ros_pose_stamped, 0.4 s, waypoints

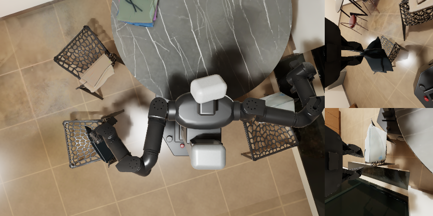R 118 -659 118, -34 -21 -92, 40 -91 6, 37. L -193 645 211, -31 35 -88, -72 -70 -3, 9. Camera 37 180 2004, -2 2 -100, 0 -100 -2
right_pose: {position: {x: 0.1176, y: -0.6591, z: 0.1183}, orientation: {x: 0.959, y: 0.195, z: -0.192, w: 0.071}}
right_gripper: {position: 0.0375}
left_pose: {position: {x: -0.1934, y: 0.6446, z: 0.2114}, orientation: {x: -0.895, y: 0.375, z: 0.216, w: 0.106}}
left_gripper: {position: 0.0090}

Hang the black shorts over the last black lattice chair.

right_pose: {position: {x: 0.1176, y: -0.6591, z: 0.1182}, orientation: {x: 0.959, y: 0.195, z: -0.192, w: 0.071}}
right_gripper: {position: 0.0376}
left_pose: {position: {x: -0.1046, y: 0.6069, z: 0.0880}, orientation: {x: -0.769, y: 0.496, z: 0.336, w: 0.224}}
left_gripper: {position: 0.0000}
